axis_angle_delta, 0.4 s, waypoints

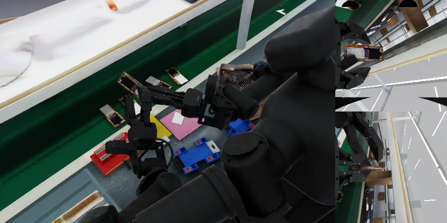R 422 130 247, 87 49 5, 49 -87 -9, 9. L 442 172 259, 83 -50 24, -45 -34 83, 72. Camera -56 497 862, 47 -44 -77, -69 -73 0

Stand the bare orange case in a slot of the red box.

right position: 3.3 3.2 -8.9; rotation: -0.30 0.25 0.92 34.4; gripper: 0.0
left position: -0.4 0.2 -0.3; rotation: 0.21 0.12 0.97 0.3; gripper: 7.2
